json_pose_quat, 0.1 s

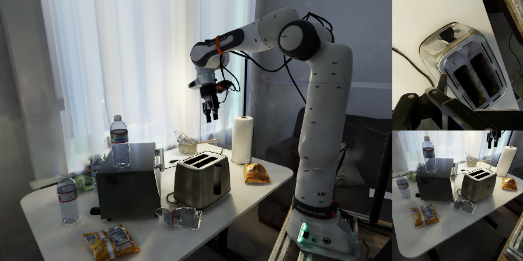R 456 -104 335, -29 20 -94, -73 58 35, 83. Camera -53 797 567, 53 -80 -26, -83 -55 0
{"arm": {"position": [0.456, -0.104, 0.335], "rotation": [0.086, 0.429, -0.886, -0.155], "gripper": 0.083}}

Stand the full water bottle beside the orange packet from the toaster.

{"arm": {"position": [0.486, -0.036, 0.371], "rotation": [0.042, 0.379, -0.914, -0.139]}}
